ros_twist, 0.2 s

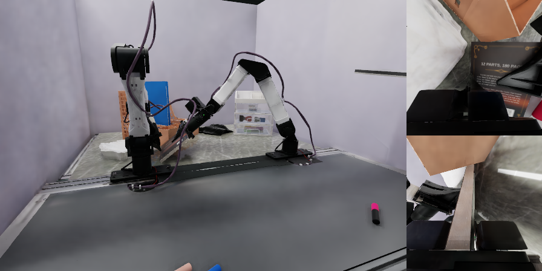R 219 152 54, 12 78 -62, -10 -61 -79, 12. L 234 223 28, 51 -41 -76, -11 -91 41, 0. Camera -677 316 307, 92 -31 -24, -32 -95 0

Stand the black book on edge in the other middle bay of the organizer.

right_twist: {linear: {x: -0.012, y: -0.008, z: 0.035}, angular: {x: -0.02, y: 0.01, z: -0.01}}
right_gripper: {position: 0.000}
left_twist: {linear: {x: -0.001, y: 0.061, z: 0.068}, angular: {x: 0.07, y: 0.03, z: 0.00}}
left_gripper: {position: 0.000}
